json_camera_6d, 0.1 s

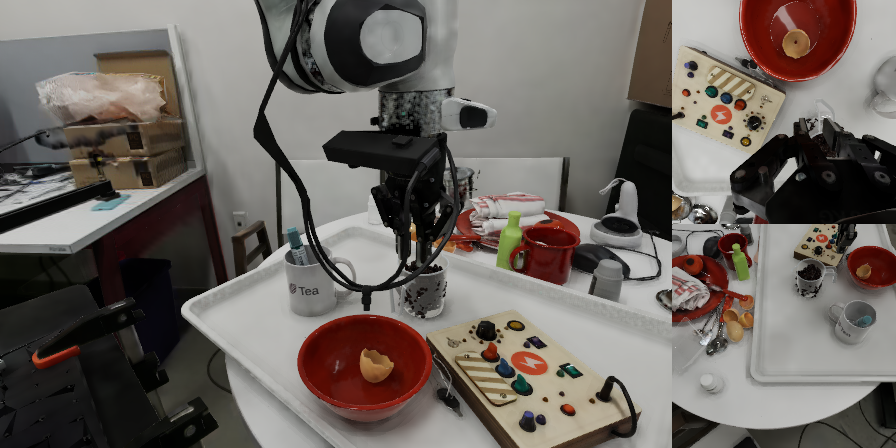R 106 41 532, 5 93 37, -68 -24 69, 22. Camera 396, -7 -92 -39
{"arm": {"position": [0.106, 0.041, 0.532], "rotation": [-0.731, 0.290, -0.617, -0.680, -0.240, 0.693], "gripper": 0.022}}

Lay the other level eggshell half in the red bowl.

{"arm": {"position": [0.126, 0.034, 0.569], "rotation": [-0.748, 0.300, -0.592, -0.661, -0.247, 0.709], "gripper": 0.021}}
